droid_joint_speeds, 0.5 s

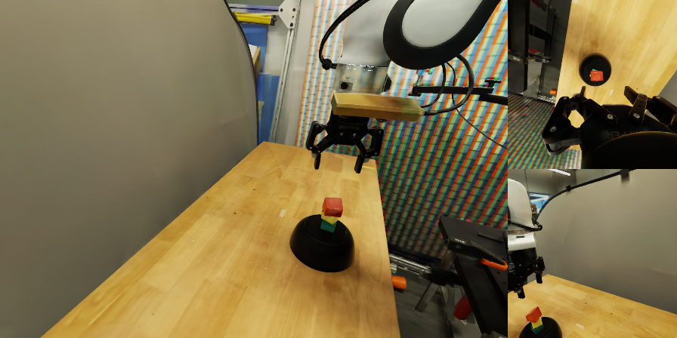R joints 14 5 -18 -138 4 144 60, 499 -37 232, 2 2 -100, 93 38 3, 83. Camera 459 462 463, 40 -80 -45, -89 -46 3

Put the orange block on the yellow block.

[0.04, 0.00, -0.04, 0.00, 0.02, 0.00, -0.01, 0.00]
